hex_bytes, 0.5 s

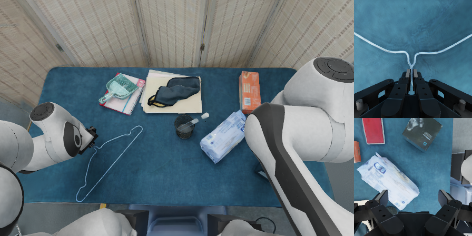R 256 581 190, -1 100 -4, -8 -4 -100, 85. L -399 813 243, 0 100 0, -58 0 -82, 4. Camera 873, -1 91 41, 100 2 0

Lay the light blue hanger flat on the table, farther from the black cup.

80080080080080080000439E91C840800800800FE9
